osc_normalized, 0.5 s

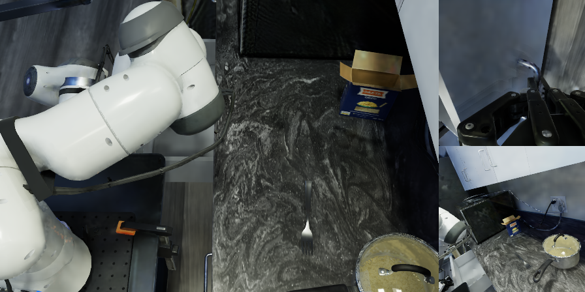R 94 502 -124, 56 31 -77, -81 0 -58, 9. Camera 320 -312 981, 0 54 -84, 100 -1 0

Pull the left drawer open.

[-0.194, 0.001, 0.001, 0.058, 0.033, 0.041, 1.00]
